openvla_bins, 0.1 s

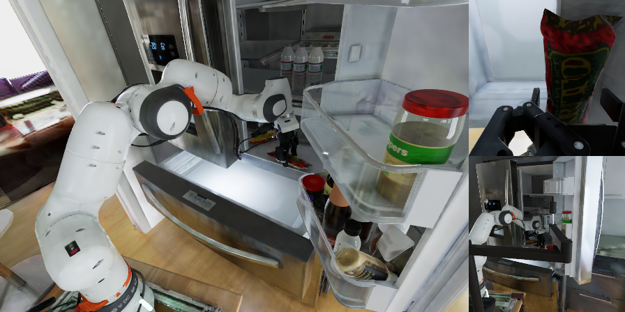R 233 20 955, 26 85 47, 60 -52 61, 77. Camera 862, -11 -81 -57

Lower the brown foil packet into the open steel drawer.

128 128 128 128 128 128 105
